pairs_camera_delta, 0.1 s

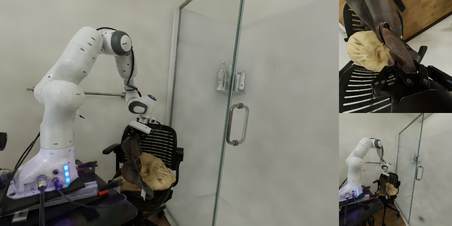R -244 191 1215, -39 84 36, -91 -41 -4, 59. Camera 518, 7 -99 -12

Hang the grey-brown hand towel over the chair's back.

position x=+11 y=-61 z=-3 rotation rx=-0.2 ry=+0.3 rz=+1.5 grip=-39
